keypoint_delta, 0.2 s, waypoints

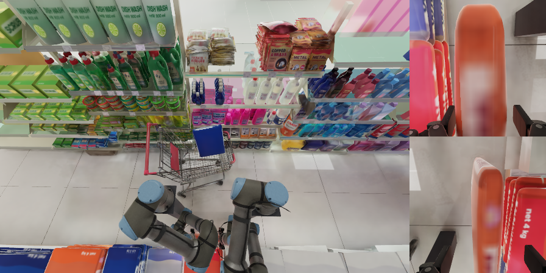R 74 1598 -23, -26 97 2, -2 2 -100, 88. L -144 1692 -22, 6 100 5, 2 -5 100, 71. Camera 740, -2 86 51, 100 3 0

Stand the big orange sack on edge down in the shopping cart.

R503517493499497505498501505 L501501499500500504500500495
